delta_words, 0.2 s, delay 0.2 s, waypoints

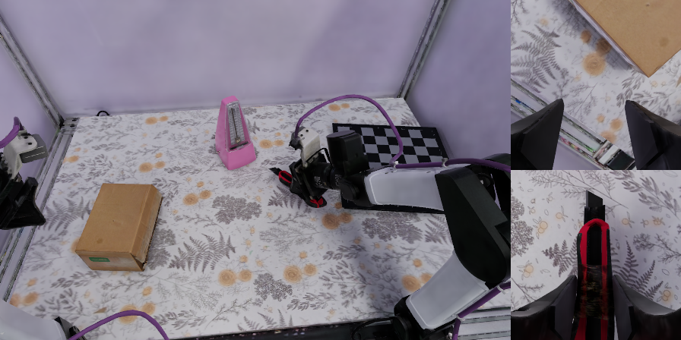R 102 653 501, -59 58 57, 69 0 72, 35. L -436 534 355, 42 82 39, 69 0 -73, 59. Camera 717, 0 77 64, 100 1 0

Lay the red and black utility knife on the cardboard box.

R left 90 up 60 near 60 ccw 1 tipleft 1 close 34 L right 1 down 1 tipaway 0 open 1
